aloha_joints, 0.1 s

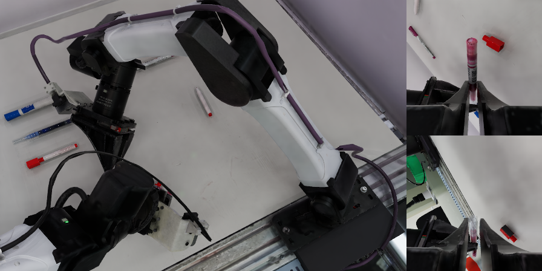R joints 34 133 103 -66 -53 -6, 250 21 76, -50 62 -60, 35 -49 -80, 14. L joints -70 87 39 -1 -13 77, 192 -11 80, 43 -53 -73, -45 57 -68, 9. Camera -110 6 718, 45 -23 -86, -46 -89 0
[-1.220, 1.518, 0.683, -0.019, -0.225, 1.338, 0.10, 0.587, 2.329, 1.791, -1.148, -0.926, -0.107, 0.17]

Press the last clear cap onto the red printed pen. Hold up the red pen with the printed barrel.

[-1.213, 1.497, 0.661, -0.022, -0.262, 1.340, 0.00, 0.597, 2.332, 1.791, -1.222, -0.912, -0.105, 0.00]
